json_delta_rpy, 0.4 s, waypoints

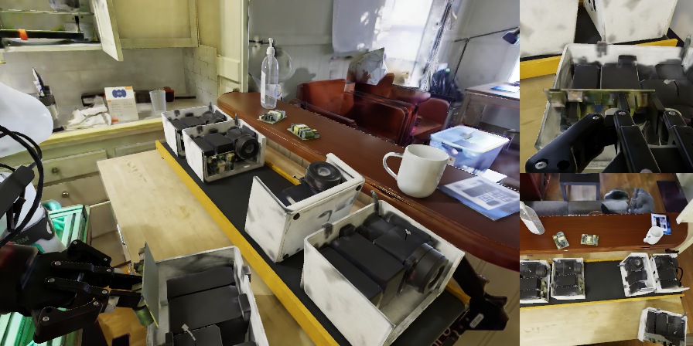R 248 -319 174, 89 -6 -46, -5 -100 2, 24. Camera 313 -607 496, 32 81 -49, 94 -35 3

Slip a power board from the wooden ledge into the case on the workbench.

{"arm": {"position": {"x": 11.4, "y": -2.0, "z": -55.5}, "rotation": {"roll": 0.3, "pitch": 0.7, "yaw": 0.6}, "grip": 0.00}}
